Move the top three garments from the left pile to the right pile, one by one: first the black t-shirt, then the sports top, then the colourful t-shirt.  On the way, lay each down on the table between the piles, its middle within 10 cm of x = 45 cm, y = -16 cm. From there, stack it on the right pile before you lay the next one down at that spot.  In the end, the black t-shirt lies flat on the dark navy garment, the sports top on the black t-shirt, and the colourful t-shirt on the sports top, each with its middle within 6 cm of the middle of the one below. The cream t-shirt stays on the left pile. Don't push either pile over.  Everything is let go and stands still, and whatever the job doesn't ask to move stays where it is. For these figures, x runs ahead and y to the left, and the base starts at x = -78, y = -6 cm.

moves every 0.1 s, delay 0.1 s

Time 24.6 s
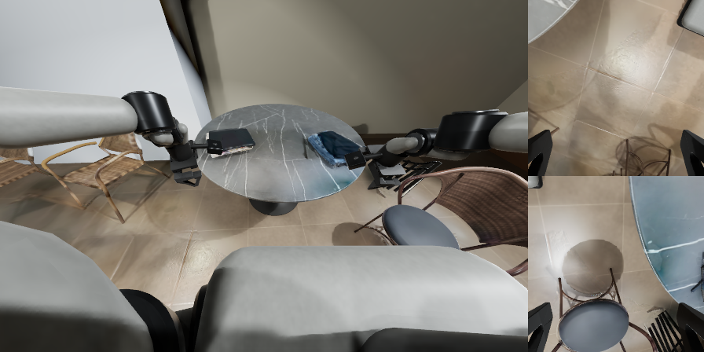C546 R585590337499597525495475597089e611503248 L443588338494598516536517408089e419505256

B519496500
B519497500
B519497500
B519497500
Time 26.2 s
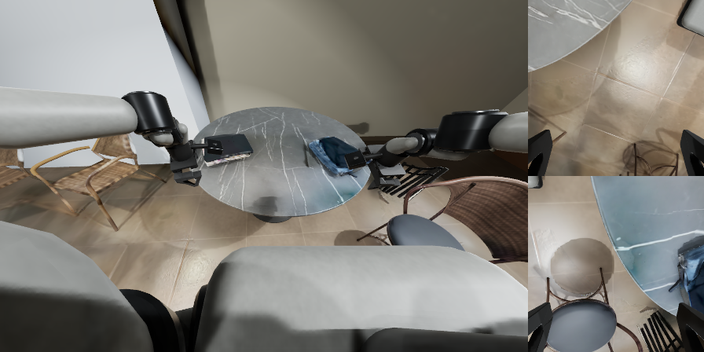C546 R585590336499597525496475597089e610502248 L443588339494598516535517408089e419505257

B519497500
B519497500
B519497500
B519497500
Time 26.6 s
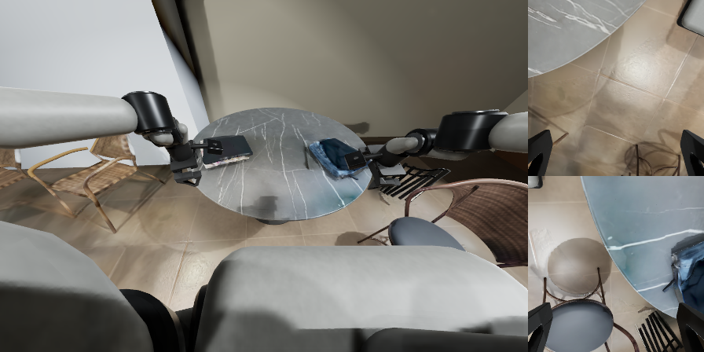C546 R583591334499597525494475597089e610503246 L441589334494598516537517409089e418506252

B519497500
B519497500
B519497500
B518497500
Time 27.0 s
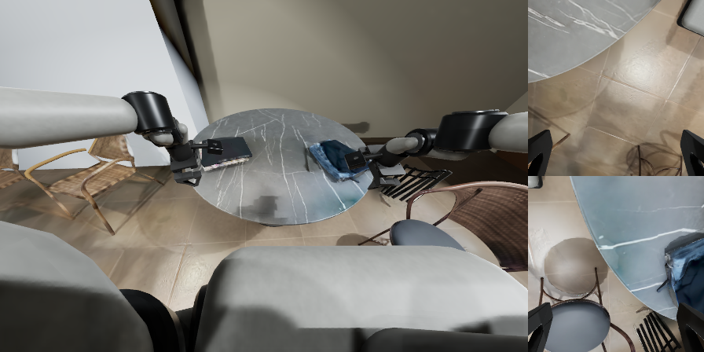C546 R588593338499597525494475597089e614505249 L446591338494598516536517408089e422508256

B518497500
B518496500
B519496500
B519496500
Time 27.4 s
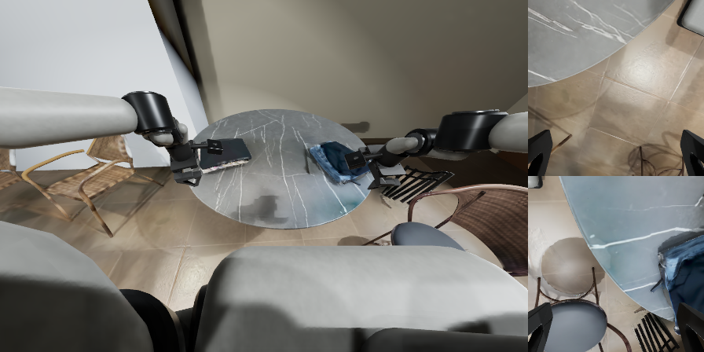C547 R584591336499597525494475597089e610504248 L442589337494598516536517408089e418506254

B519497500
B519497500
B519497500
B519497500
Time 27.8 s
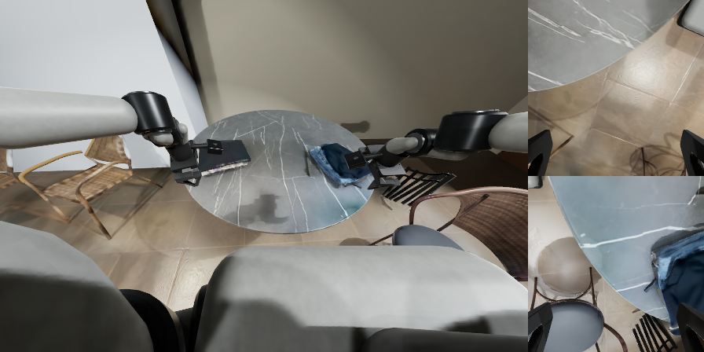C546 R580591333499597525494475597089e606503245 L438589334494598516536517408089e415506252

B519497500
B519497500
B519497500
B519497500
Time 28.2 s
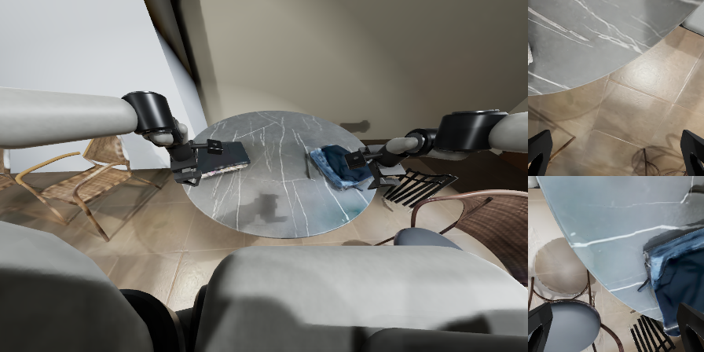C546 R583588335499597525495475597089e608500246 L441586337494598516535517408089e417503255

B519497500
B519497500
B518497500
B518497500
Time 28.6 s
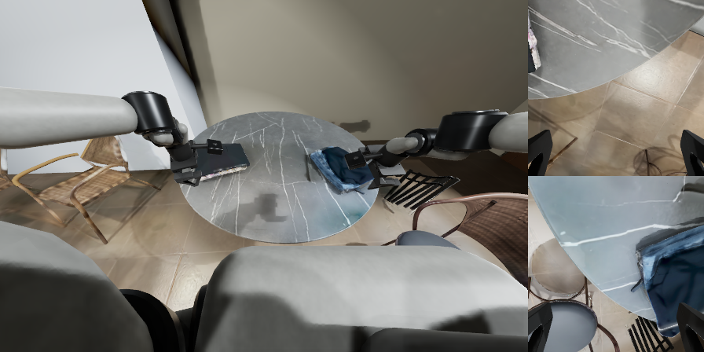C546 R583592336499597525494475597089e609504247 L441590336494598516536517408089e418507254

B518497500
B519497500
B519497500
B519497500
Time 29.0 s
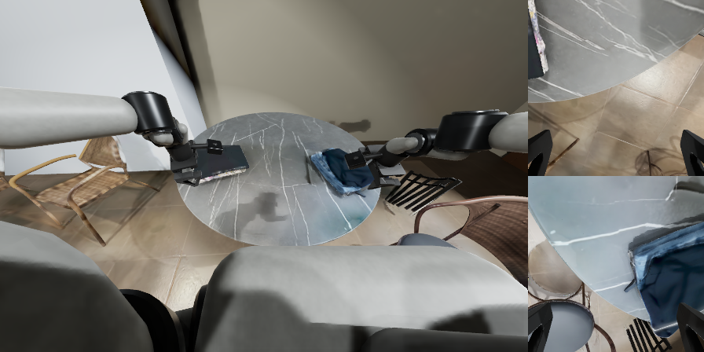C546 R585595334499597525494475597089e612508245 L443593334494598516537517409089e421510251

B519497500
B519497500
B519497500
B519497500
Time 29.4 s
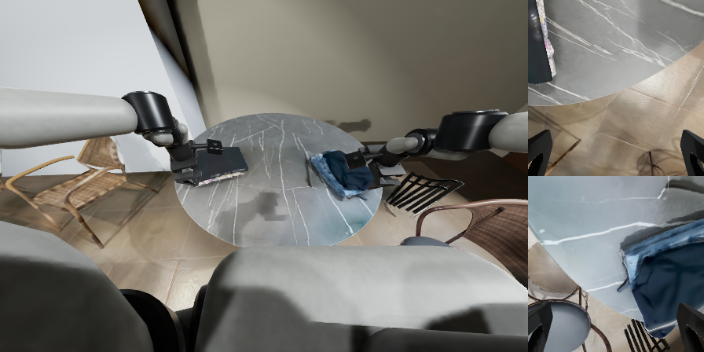C546 R581593339499597525495475597089e607505250 L439591340494598516535517408089e415508258

B519497500
B519497500
B519497500
B519497500
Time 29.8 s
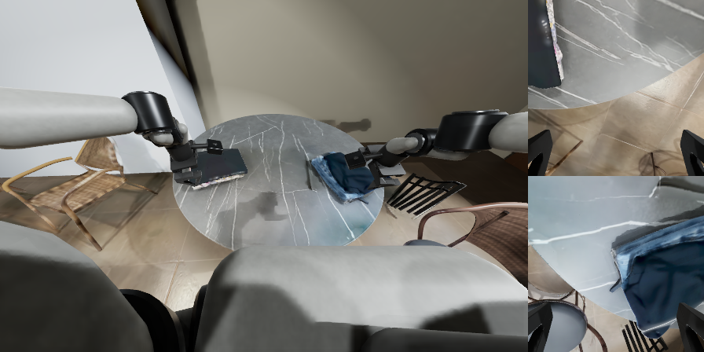C546 R584590336499597525494475597089e611503248 L443588336494598516536517408089e420505254

B519496500
B519496500
B519497500
B519497500
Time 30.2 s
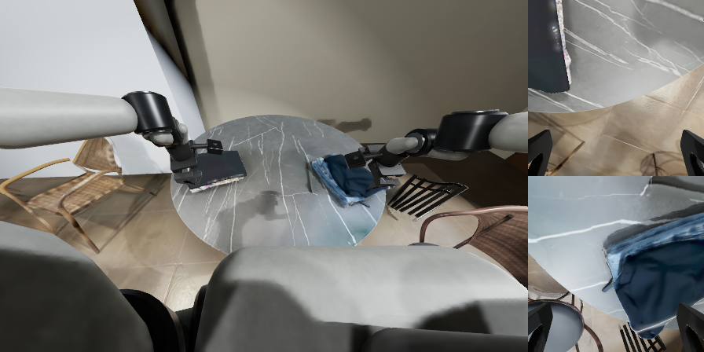C547 R587593330499597525495475597089e612506241 L445592332494598516535517408089e421509250

B518497500
B518497500
B518497500
B519497500
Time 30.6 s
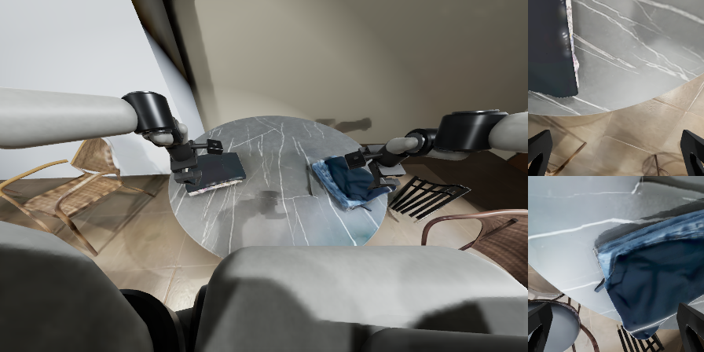C546 R584591335499597525495475597089e609504247 L442589338494598516535517408089e418506256

B519497500
B519497500
B519497500
B519497500
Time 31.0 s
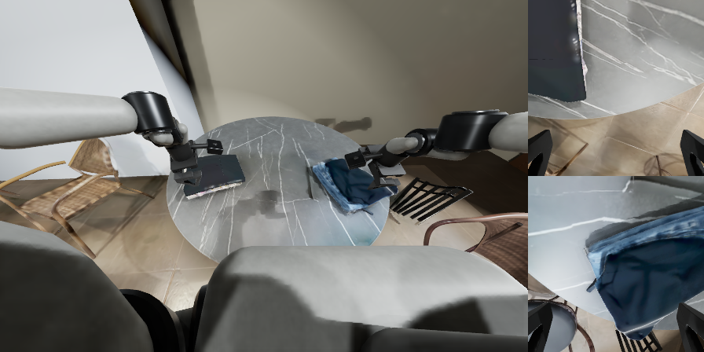C546 R582588335499597525493475597089e609500247 L441586334494598516537517409089e418503252

B519497500
B519497500
B519497500
B519497500
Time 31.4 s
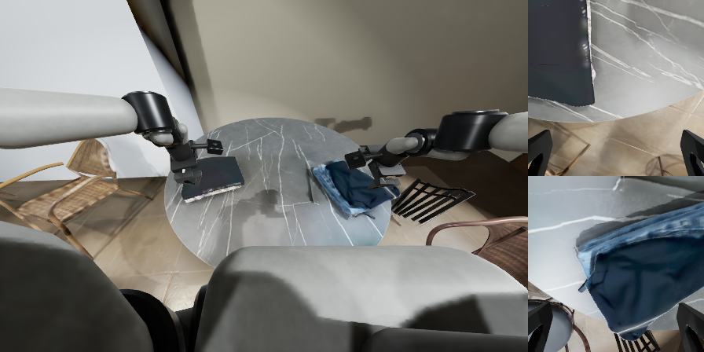C547 R586593335499597525495475597089e612505246 L444591335494598516536517408089e421508253

B519497500
B519497500
B519496500
B519496500
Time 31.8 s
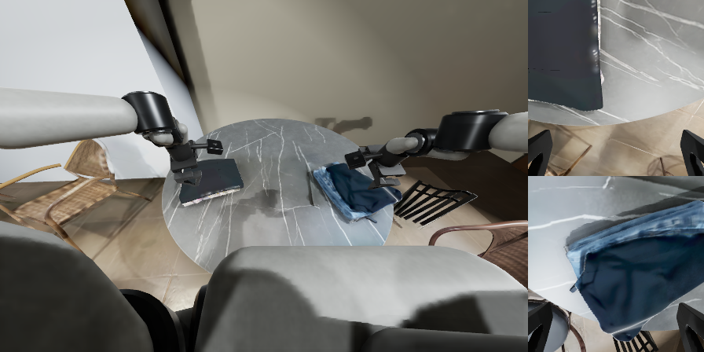C546 R583589338499597525494475597089e609502249 L441587338494598516536517408089e418504256

B519496500
B519497500
B518497500
B518497500
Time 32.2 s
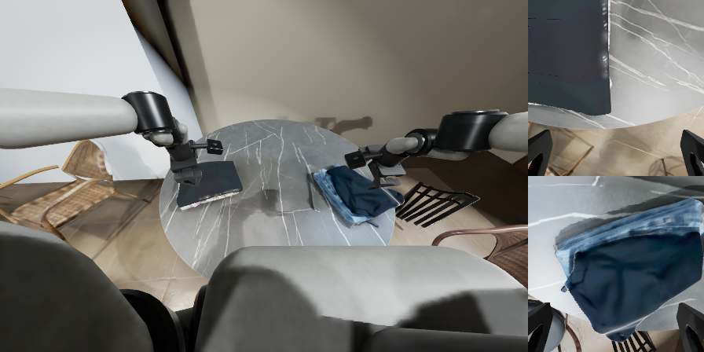C546 R582590335499597525495475597089e608503246 L440588336494598516536517408089e416505254

B518497500
B519497500
B519497500
B519497500
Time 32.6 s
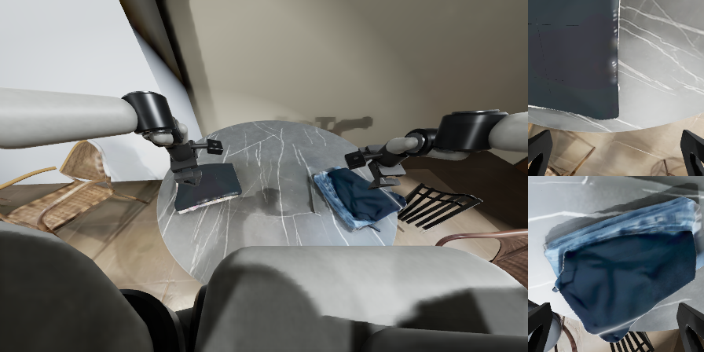C545 R582590337499597525494475597089e608503249 L440588337494598516536517409089e417505255

B519497500
B519497500
B519497500
B519497500
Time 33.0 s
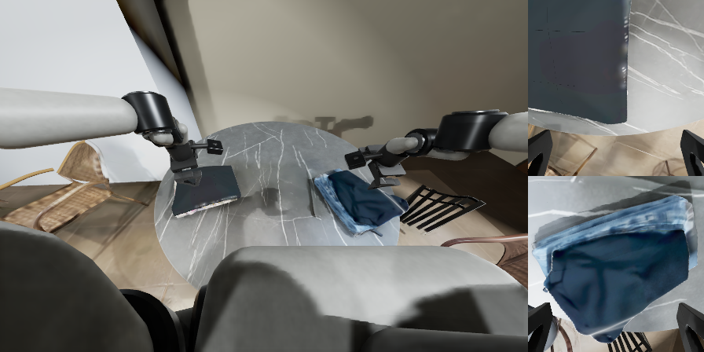C545 R587588340499597525494475597089e614501252 L445586339494598516537517409089e422503257

B519497500
B519497500
B519497500
B519497500
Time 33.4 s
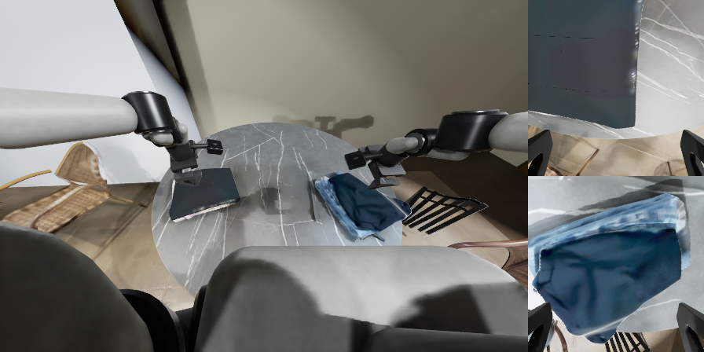C546 R583590336499597525494475597089e610502247 L442588336494598516536517408089e418505254

B519497500
B514497500
B509498500
hold
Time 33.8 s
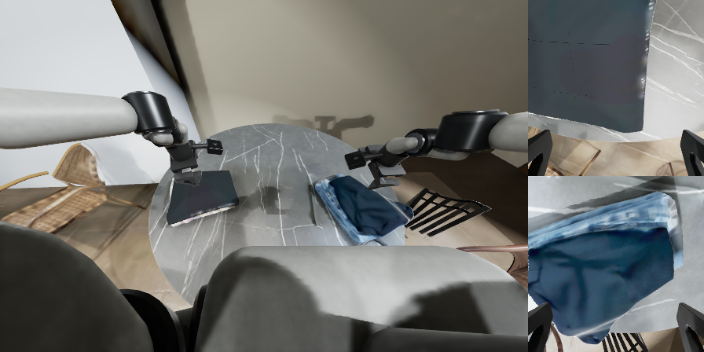C546 R586591336499597525496475597089e611503247 L445589339494598516535517408089e420506256

hold
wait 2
L498506497502500501492
L497514495503500501492
L495525491504500502480
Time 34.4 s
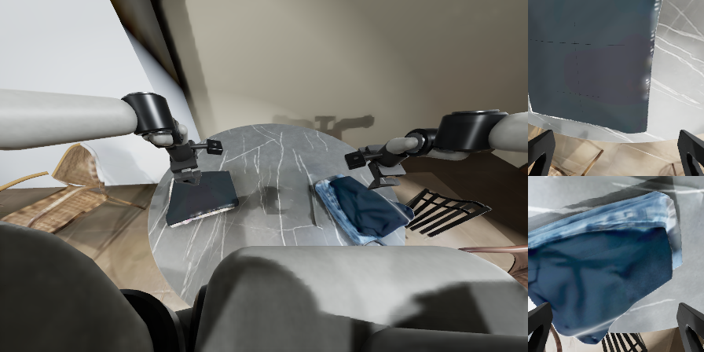C546 R586591336499597525496475597089e611503247 L444589338493598519535520408083e420506256

L495533488504500502485
L494541484505501502471
L493546484507501502480
L493548485505501501479
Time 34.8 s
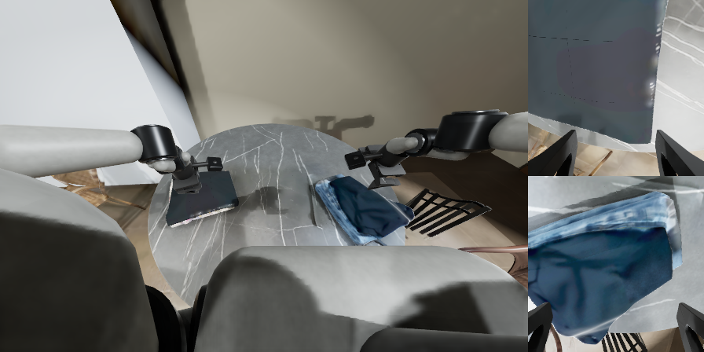C546 R586591336499597525496475597089e611503247 L441603335489596528533530410047e418510256

L496547488503501501491
L497538495502501501493
L501534496
L503524499
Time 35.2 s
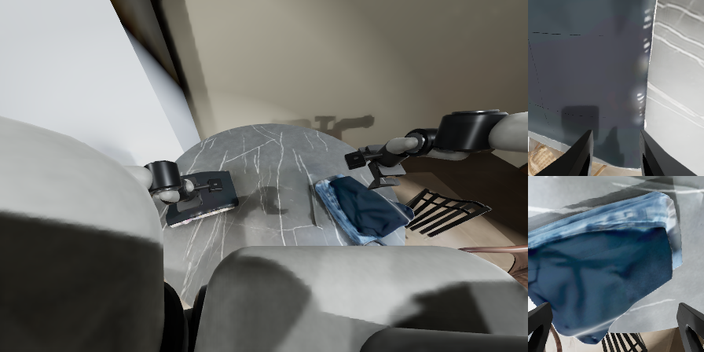C546 R586591336499597525496475597089e611503247 L439619331488594532532534412031e417516259

L502518499
L502509500
L502504500
L502500501
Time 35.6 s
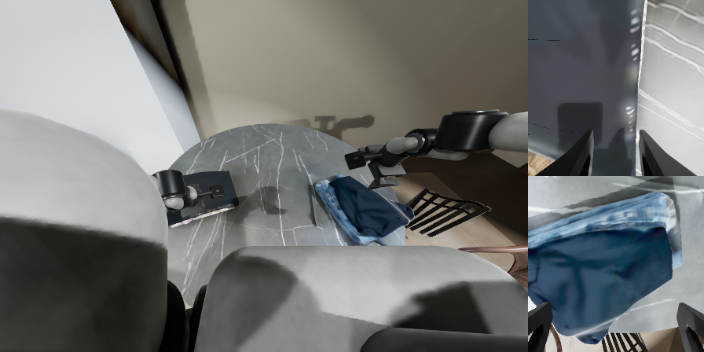C546 R586591336499597525496475597089e611503247 L439625330488594531532533411031e417519262

L502500501
hold
hold
hold
hold
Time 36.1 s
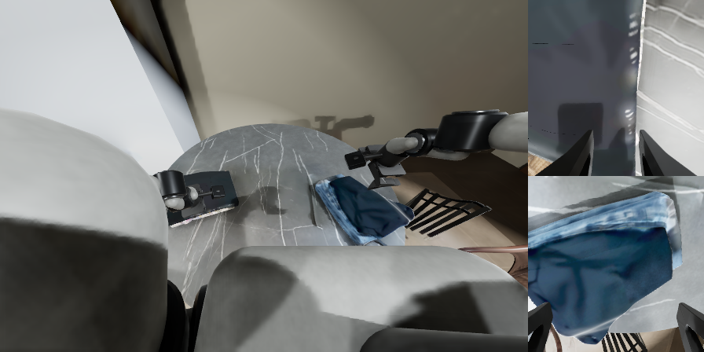C546 R586591336499597525496475597089e611503247 L439626330489594532532533411031e417520262

L501503501
L501507501
L502511501
L501512502
L501511501
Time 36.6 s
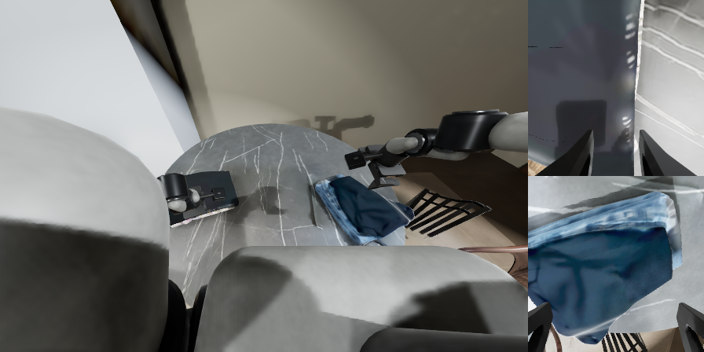C546 R586591336499597525496475597089e611503247 L439629331488594532531534411031e417522264

L501510500
L500507505
L499505509
L497501513
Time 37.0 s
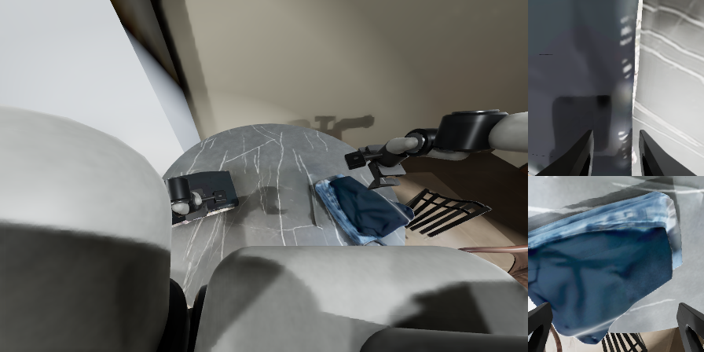C546 R586591336499597525496475597089e611503247 L439633332488594532531534411031e417525267

L496500515
L495499517
L495498517
L496498516
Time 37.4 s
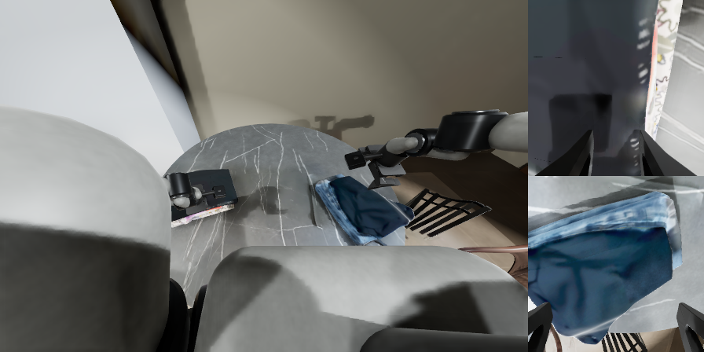C546 R586591336499597525496475597089e611503247 L437634338488594532532534412031e417526269

L495498516
L498507510
L500516502
L503515495500501500491
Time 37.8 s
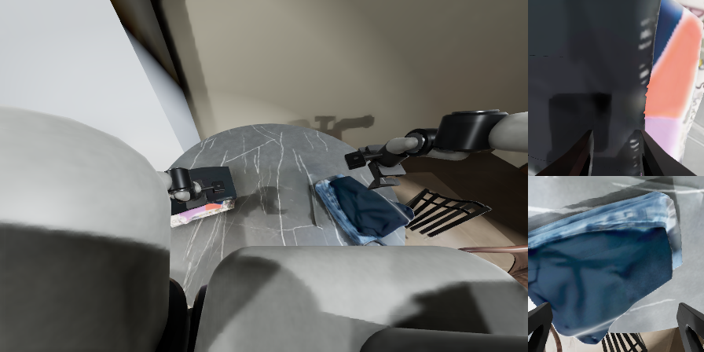C546 R586591336499597525496475597089e611503247 L435635344488594533532535412031e418528272

L503508495500500500491
L502504495499500499474
L502504495498500499477
L502503495498500499488
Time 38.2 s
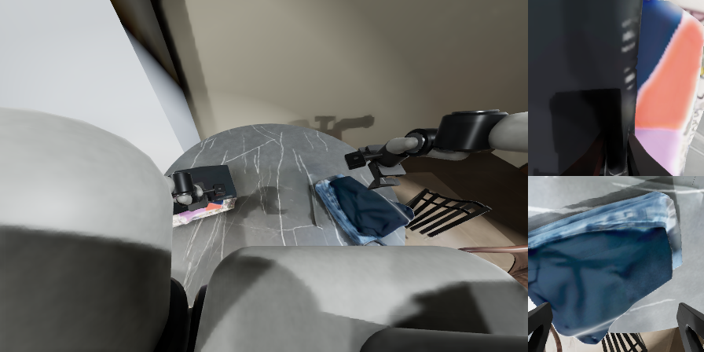C546 R586591336499597525496475597089e611503247 L435637344488593535531537412012e418530273

L501503495498500499489
L502499495498500500492
L502495495499500500492
L500486495499499500492
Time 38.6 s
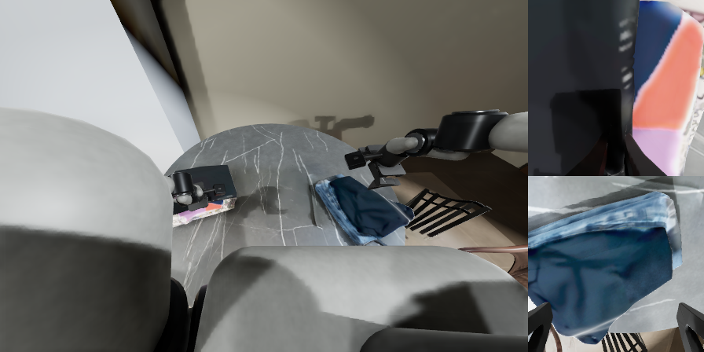C546 R586591336499597525496475597089e611503247 L436637344488593535531537412009e418530272

L501479496
L497469498501499501492
L495460503503499502492
L495458504504499502492
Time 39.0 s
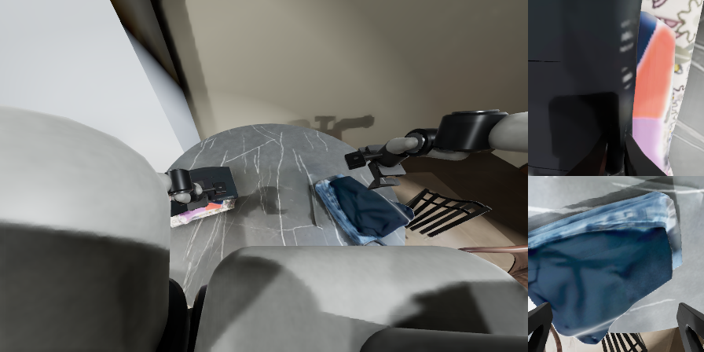C546 R586591336499597525496475597089e611503247 L438631341489594533530535411009e418526270

L495460504504499501492
L495474503
L495487502
L498495500
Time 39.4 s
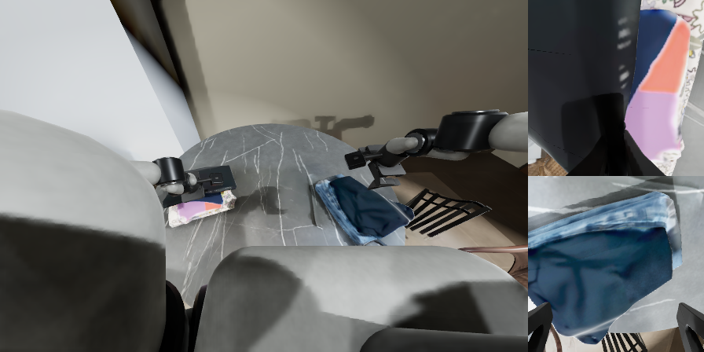C546 R586591336499597525496475597089e611503247 L437620343489592537530539413008e417519265

L498496499
L498496499
L498497499
L498497500
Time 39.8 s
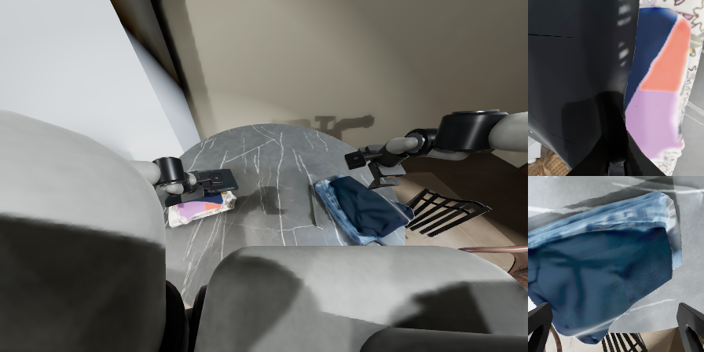C546 R586591336499597525496475597089e611503247 L437620343488592537530539413008e417519265

L499497500
L499497500
L500498500
hold
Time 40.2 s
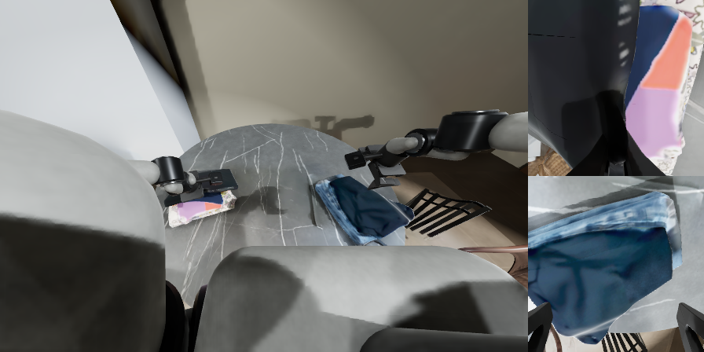C546 R586591336499597525496475597089e611503247 L436620343488592537530539413008e417519265

hold
L508499502500501500493
L515498505
L528498510500503500493
L538498514501505500493
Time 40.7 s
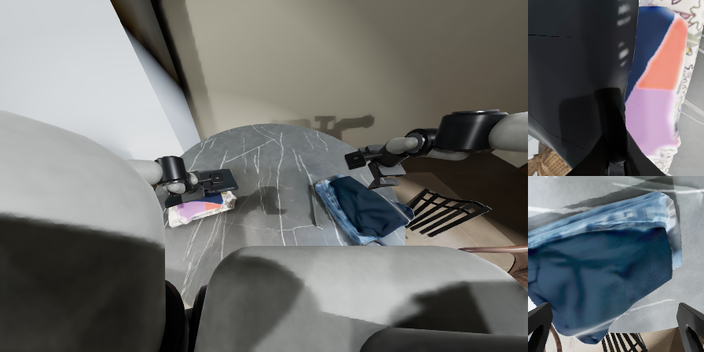C546 R586591336499597525496475597089e611503247 L438620342487593535531538413008e418520266

L550496520502506499493
L554497522502506499493
L563498524502507499493
L567499524501507499493
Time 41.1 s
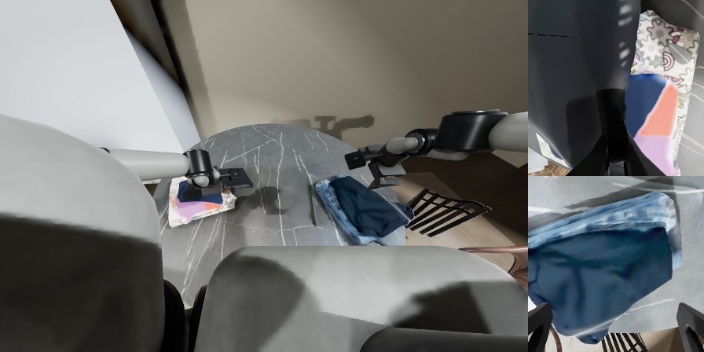C546 R586591336499597525496475597089e611503247 L456619349489592537525539411008e422525277

L569501523501507499493
L567501523501507499493
L568501522501507499493
L569499522501507499493
